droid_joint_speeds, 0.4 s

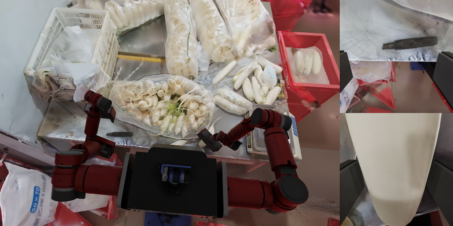R joints -10 91 105 84 21 -17 16, 356 -193 31, 19 15 -97, -63 -74 -24, 61. L joints -115 -90 107 -116 -11 138 -22, 386 429 204, 3 0 -100, -3 -100 0, 78. Camera -104 13 1317, 45 3 -89, 9 -100 1

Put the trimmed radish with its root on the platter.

[-0.03, 0.00, 0.00, -0.03, 0.00, 0.00, 0.00, 0.24, 0.00, 0.00, 0.00, 0.00, 0.00, 0.00, 0.00, 0.00]
